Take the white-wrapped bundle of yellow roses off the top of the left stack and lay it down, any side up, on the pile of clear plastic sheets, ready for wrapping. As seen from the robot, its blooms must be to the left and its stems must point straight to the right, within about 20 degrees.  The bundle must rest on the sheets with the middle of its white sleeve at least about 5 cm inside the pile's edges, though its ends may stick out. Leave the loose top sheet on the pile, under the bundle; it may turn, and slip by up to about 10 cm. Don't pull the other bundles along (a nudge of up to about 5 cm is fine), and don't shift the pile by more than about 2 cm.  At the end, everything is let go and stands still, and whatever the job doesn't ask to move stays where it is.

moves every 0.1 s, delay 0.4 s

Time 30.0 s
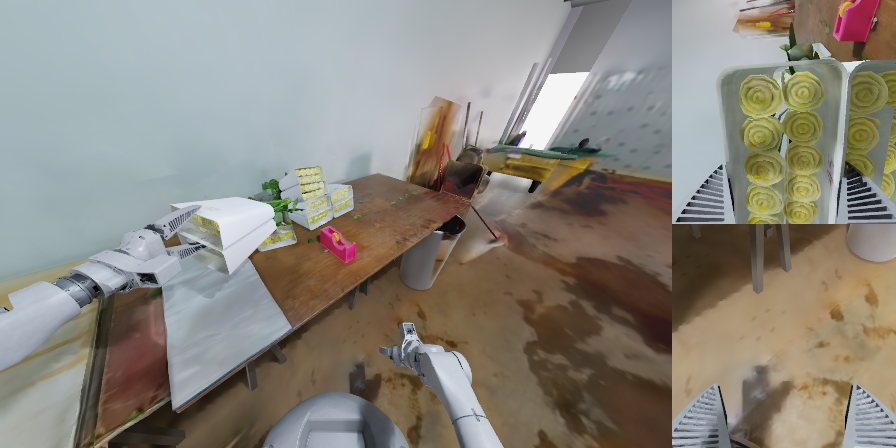C533 R567714340503589546600498499119e553605227 L406574362522512597494599489104e405579198 E500533

L499507486499504499490e495489493
L500507486499504500490e494489494
L500507486500504500490
L500508487500504499490
L498509488499503499490
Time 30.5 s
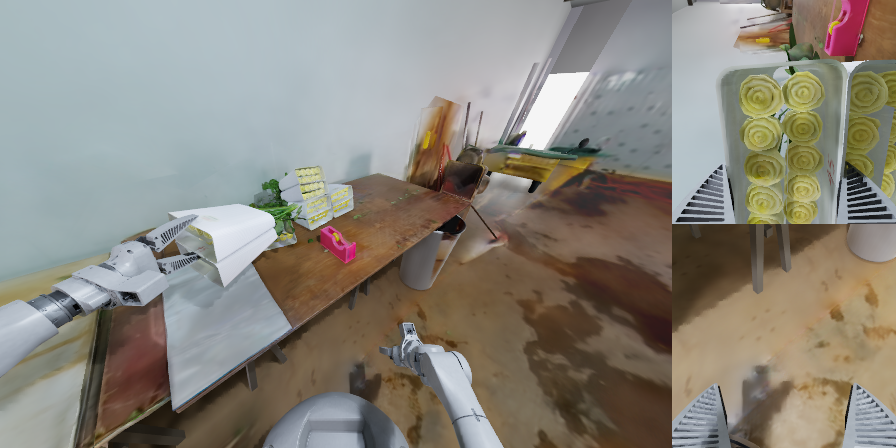C533 R567714340503589546600498499119e553605227 L406578355529512595493599490104e404576195 E500533

L498510489499503500490
L498509489500503499490
L498510488500503500490
L497511488
L497511489500502500490
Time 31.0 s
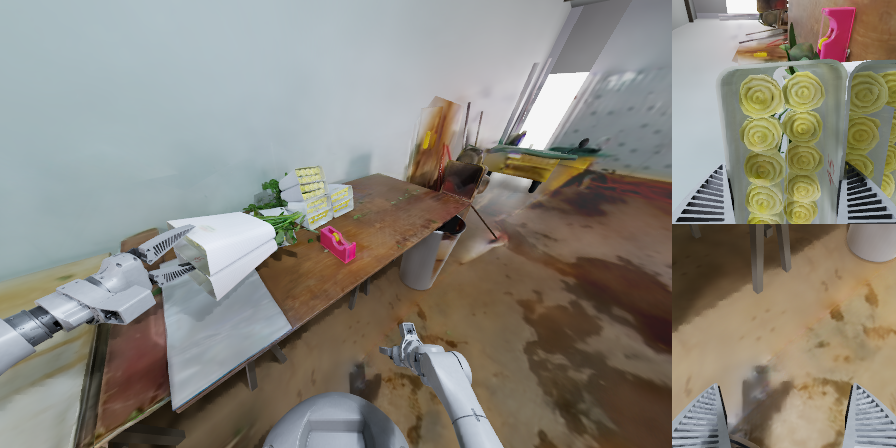C533 R567714340503589546600498499119e553605227 L407582349535513593491599490104e403572193 E500533

L497510489500503499490
L496511490
L497510492499502500490
L497510492e496496500
L496510492500502500490
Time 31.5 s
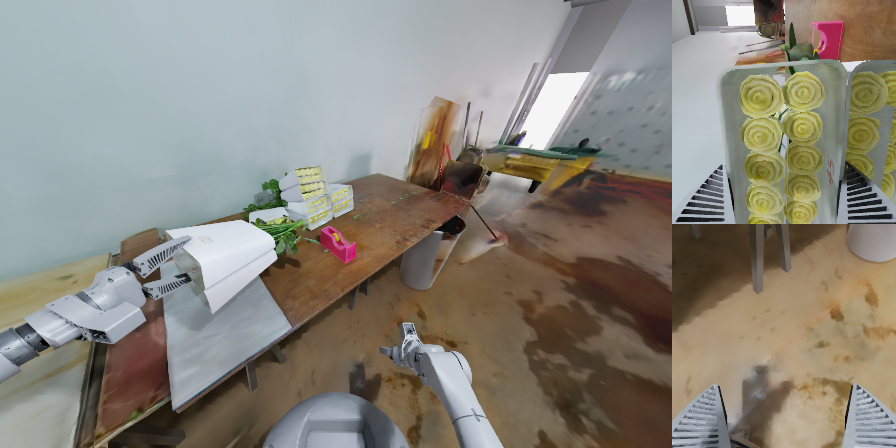C533 R567714340503589546600498499119e553605227 L406587344540513591490599490104e403571192 E500533

L497512491
L497513491499502500490
L496509492e494492500
L496510493500501500490e492489499
L496512492500502499490
